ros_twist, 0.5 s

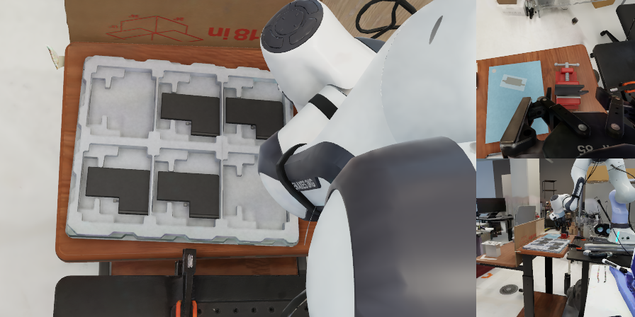R 448 -158 89, -13 -57 -81, -98 20 2, 79. Camera 148 200 851, 38 -19 -91, -9 -98 16

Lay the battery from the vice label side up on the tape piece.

twist: {linear: {x: 0.000, y: 0.004, z: -0.006}, angular: {x: -0.55, y: 0.12, z: 0.00}}
gripper: {position: 0.078}
